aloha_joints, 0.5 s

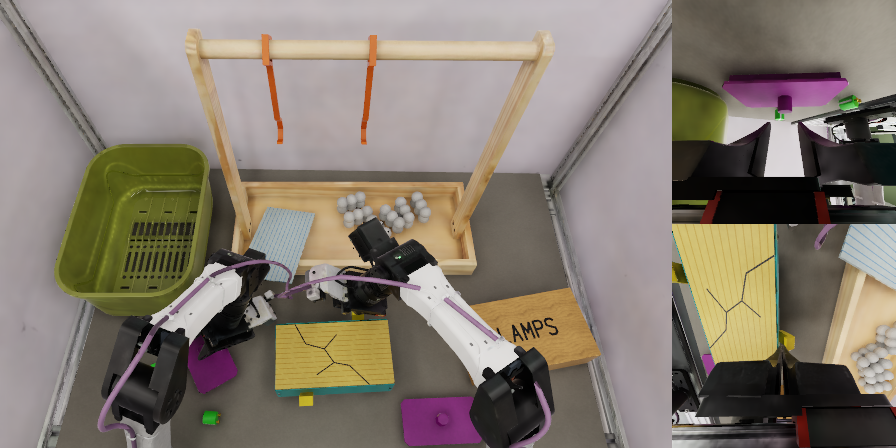R joints 32 112 101 -64 -23 -58, 337 -49 140, -3 47 -88, 100 6 0, 0. L joints -20 117 85 -76 -16 36, 285 273 66, -21 36 -91, -86 -51 0, 43. Camera 4 -2 1050, 50 0 -86, 1 -100 1
[-0.350, 2.048, 1.480, -1.331, -0.272, 0.636, 0.49, 0.564, 1.958, 1.771, -1.112, -0.403, -1.018, 0.00]

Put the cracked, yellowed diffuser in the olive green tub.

[-0.350, 2.048, 1.480, -1.331, -0.272, 0.636, 0.50, 0.573, 1.934, 1.780, -1.150, -0.399, -1.008, 0.00]
